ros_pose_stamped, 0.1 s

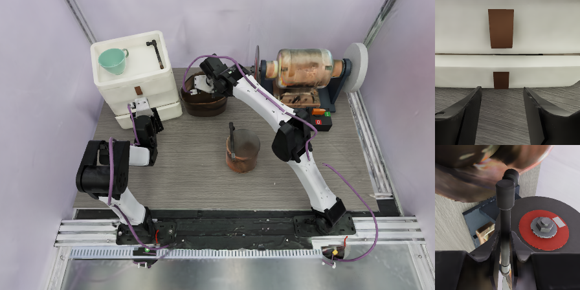R 496 -31 168, 65 -6 -76, 75 -7 65, 11. L 430 313 82, 95 20 -25, 21 -98 2, 46. Camera -175 30 909, 49 2 -87, -4 -100 -4
right_pose: {position: {x: 0.4961, y: -0.0315, z: 0.1676}, orientation: {x: 0.692, y: 0.632, z: 0.236, w: 0.257}}
right_gripper: {position: 0.0109}
left_pose: {position: {x: 0.4296, y: 0.3127, z: 0.0818}, orientation: {x: -0.786, y: -0.092, z: -0.609, w: 0.058}}
left_gripper: {position: 0.0457}

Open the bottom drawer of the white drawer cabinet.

right_pose: {position: {x: 0.4971, y: -0.0315, z: 0.1629}, orientation: {x: 0.692, y: 0.633, z: 0.231, w: 0.258}}
right_gripper: {position: 0.0000}
left_pose: {position: {x: 0.4155, y: 0.3138, z: 0.0610}, orientation: {x: -0.808, y: -0.093, z: -0.577, w: 0.070}}
left_gripper: {position: 0.0464}
